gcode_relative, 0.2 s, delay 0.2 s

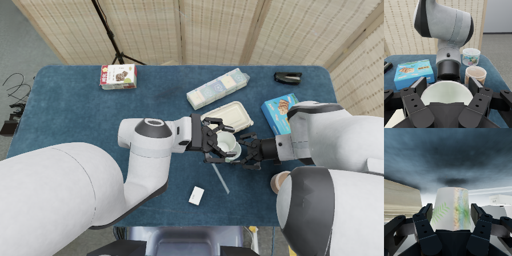R 440 -179 51, -6 89 -45, -100 -6 0, 59. L 438 -147 200, 7 -95 -31, -100 -7 -2, 67. Camera 244 -36 821, 35 2 -94, 6 -100 0

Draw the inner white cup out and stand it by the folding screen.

T1 G91 G1 X0.0 Y0.0 Z0.0 A0.0 B0.0 C0.0 S59.0
T2 G91 G1 X-2.6 Y24.9 Z-3.7 A0.0 B0.0 C-2.7 S66.6
